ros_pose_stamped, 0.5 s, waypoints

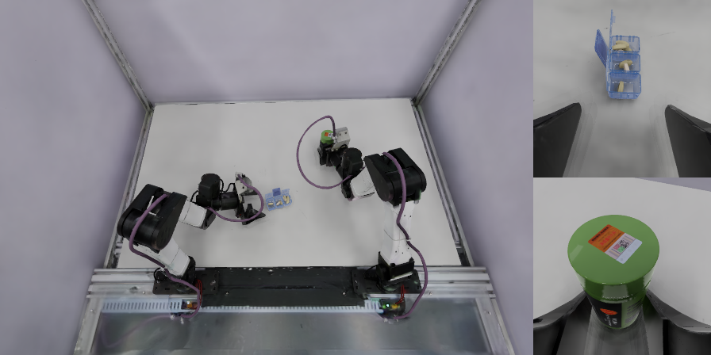R 484 -169 38, 94 30 -18, 31 -95 1, 50. L 253 81 43, 25 -92 -30, -96 -28 7, 86. Camera -169 19 955, 50 4 -87, 0 -100 -4
right_pose: {position: {x: 0.4836, y: -0.1685, z: 0.0382}, orientation: {x: -0.757, y: -0.121, z: -0.635, w: 0.098}}
right_gripper: {position: 0.0495}
left_pose: {position: {x: 0.2534, y: 0.0808, z: 0.0428}, orientation: {x: 0.659, y: -0.466, z: 0.455, w: 0.376}}
left_gripper: {position: 0.0857}

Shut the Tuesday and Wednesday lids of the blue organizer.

right_pose: {position: {x: 0.4835, y: -0.1683, z: 0.0382}, orientation: {x: -0.757, y: -0.122, z: -0.635, w: 0.098}}
right_gripper: {position: 0.0065}
left_pose: {position: {x: 0.2636, y: 0.0562, z: 0.0354}, orientation: {x: 0.633, y: -0.479, z: 0.489, w: 0.362}}
left_gripper: {position: 0.0864}
